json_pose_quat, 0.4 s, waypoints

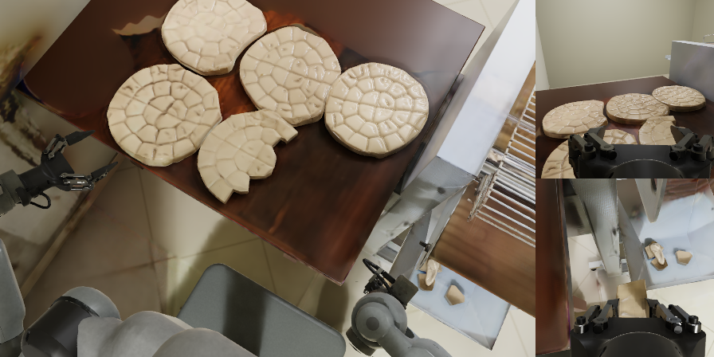R 376 -215 25, 38 -8 -92, -18 -98 1, 34. L 293 451 236, 89 -36 -28, -37 -93 1, 89. Camera 133 -38 1217, 27 16 -95, 51 -86 0
{"right": {"position": [0.376, -0.215, 0.025], "rotation": [0.024, 0.976, -0.088, 0.196], "gripper": 0.034}, "left": {"position": [0.293, 0.451, 0.236], "rotation": [0.116, 0.787, -0.151, 0.587], "gripper": 0.089}}

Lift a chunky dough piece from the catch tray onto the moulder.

{"right": {"position": [0.382, -0.162, 0.048], "rotation": [0.012, 0.977, -0.036, 0.209], "gripper": 0.032}}
